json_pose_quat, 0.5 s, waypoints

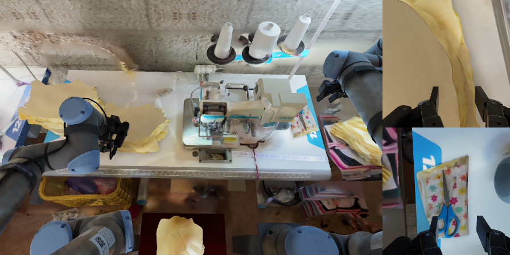R 513 -531 152, 1 16 -99, -3 99 16, 48. L 362 272 64, 17 -5 -98, -95 27 -18, 45. Camera 12 -15 866, 45 0 -89, 2 -100 1
{"right": {"position": [0.513, -0.531, 0.152], "rotation": [0.005, -0.017, 0.997, 0.079], "gripper": 0.048}, "left": {"position": [0.362, 0.272, 0.064], "rotation": [0.052, -0.598, 0.797, -0.071], "gripper": 0.045}}

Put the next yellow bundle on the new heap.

{"left": {"position": [0.361, 0.272, 0.048], "rotation": [0.051, -0.599, 0.796, -0.071], "gripper": 0.042}}
